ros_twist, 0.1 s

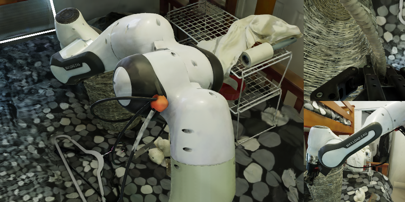R 540 545 300, 31 18 -93, -77 63 -13, 11. Camera -244 21 990, 71 23 -67, 29 -96 -1

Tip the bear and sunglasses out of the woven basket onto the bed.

twist: {linear: {x: 0.028, y: 0.062, z: -0.121}, angular: {x: -0.17, y: -0.34, z: 0.13}}
gripper: {position: 0.000}
